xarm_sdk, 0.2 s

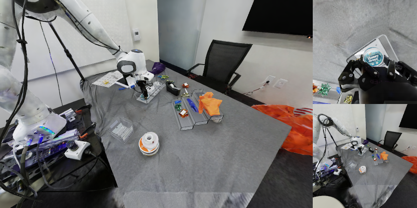R 592 -41 21, 0 0 -100, 26 97 0, 76. Camera 314 -653 535, 39 62 -67, 82 -58 -6
arm.set_servo_cartesian([592.4, -40.7, 21.1, -180.0, 0.2, 165.2])
arm.set_gripper_position(735)

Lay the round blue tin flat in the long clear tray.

arm.set_servo_cartesian([592.6, -42.1, 23.9, -180.0, 0.2, 164.7])
arm.set_gripper_position(850)
